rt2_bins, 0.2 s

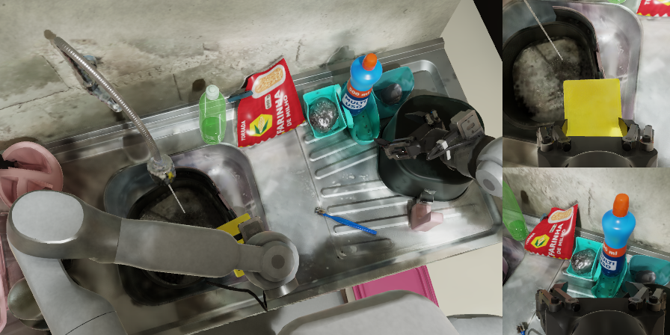R 421 -352 216, 59 24 -77, 37 -93 -1, 89. L 288 10 91, 29 12 -95, 17 -98 -7, 75. Camera 123 40 1238, 28 -8 -96, -28 -96 0

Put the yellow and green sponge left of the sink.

0 128 128 128 128 128 128 0 127 154 130 123 140 104 158
